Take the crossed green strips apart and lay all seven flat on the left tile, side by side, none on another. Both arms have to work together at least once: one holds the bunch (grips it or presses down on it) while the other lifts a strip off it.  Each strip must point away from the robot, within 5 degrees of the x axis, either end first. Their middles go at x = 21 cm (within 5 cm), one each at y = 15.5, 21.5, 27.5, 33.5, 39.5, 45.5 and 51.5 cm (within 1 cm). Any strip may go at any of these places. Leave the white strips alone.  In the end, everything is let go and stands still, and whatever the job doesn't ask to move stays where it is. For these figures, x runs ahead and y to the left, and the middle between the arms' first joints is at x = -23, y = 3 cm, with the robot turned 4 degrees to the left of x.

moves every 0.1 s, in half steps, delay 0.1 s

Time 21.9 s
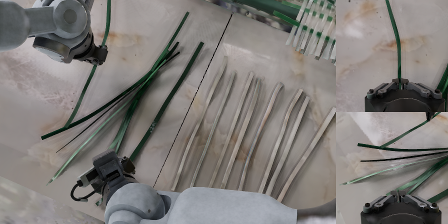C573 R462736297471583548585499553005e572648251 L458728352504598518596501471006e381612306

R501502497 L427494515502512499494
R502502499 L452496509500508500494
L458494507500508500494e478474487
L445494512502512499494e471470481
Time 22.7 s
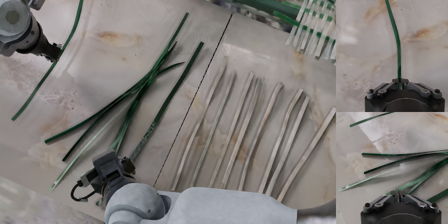C573 R462736296471583548585499553005e572648250 L435728355508598517590501456006e368605296

L423496516500510500494e482454486
L446494516
L449500513
L456502512502502499494
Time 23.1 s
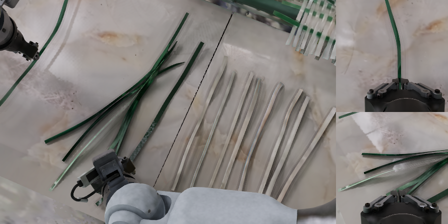C573 R462736296471583548585499553005e572648250 L424728356509598516587500451006e364599294

L445504514
L466502511e500482500
L481510507e511482513
L490516508
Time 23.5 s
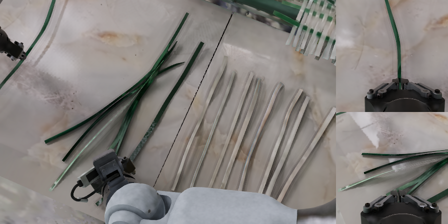C573 R462736296471583548585499553005e572648250 L416730357509598516587500450006e363598292

L489518506
L492514507
L494512507
L498506507e517486517
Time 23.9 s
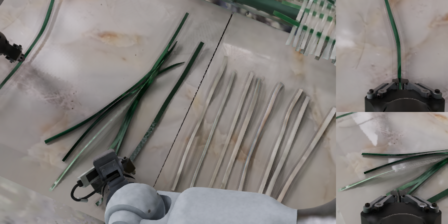C573 R462736296471583548585499553005e572648250 L414733357509598516587500450006e365597294

L500506506e520482520
L501504508
L500508506
L503508507
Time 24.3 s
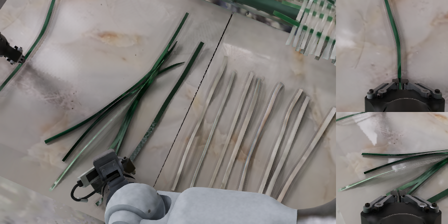C573 R462736296471583548585499553005e572648250 L413735357509598516587501450006e367595296

L502504506
L502498506e510492509
L502496506e509490507
L503496507
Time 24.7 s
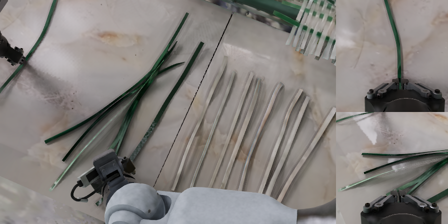C573 R462736296471583548585499553005e572648250 L413737357509598516587500450006e368595297

L502498506
hold
hold
hold
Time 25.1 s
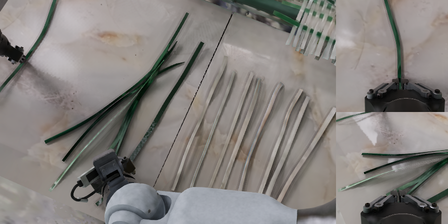C573 R462736296471583548585499553005e572648250 L414736358509598517587501450006e368595298

hold
hold
L500500500500502500514
L500500500500502500510
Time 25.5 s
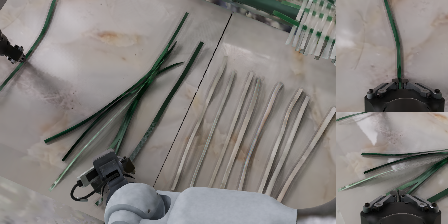C573 R462736296471583548585499553005e572648250 L414736358509598517587500450007e369594298

L498500501501500502508
hold
hold
hold
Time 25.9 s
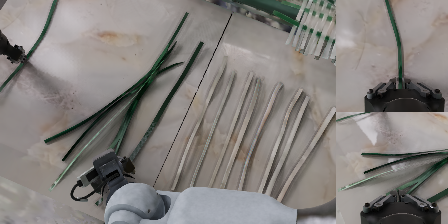C573 R462736296471583548585499553005e572648250 L413736358508598517587501450016e368594297

hold
L503478497
L504458499
L526456484500502500500
L546464470498502501500
L551474466e509476507
